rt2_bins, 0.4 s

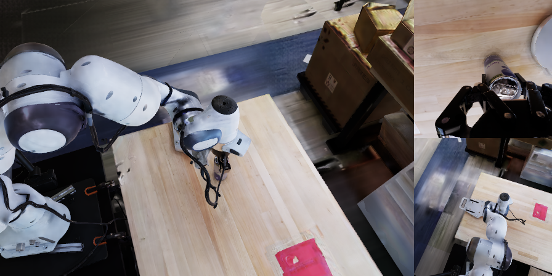R 610 2 106, 0 1 -100, 10 100 1, 54. Camera 401 -429 1048, 18 50 -85, 94 -34 0

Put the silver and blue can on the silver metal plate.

0 128 132 144 128 128 128 214
